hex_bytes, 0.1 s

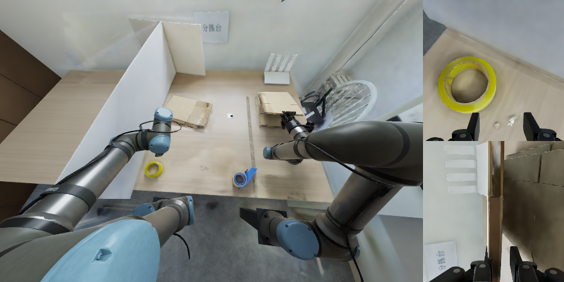R 458 648 514, -3 32 95, -3 95 -32, 21. L -361 665 262, -48 85 -22, -42 0 91, 50. Camera 785, -3 90 44, 100 3 0

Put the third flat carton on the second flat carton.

8017F17FD800800800FFD8008008008008008006E6
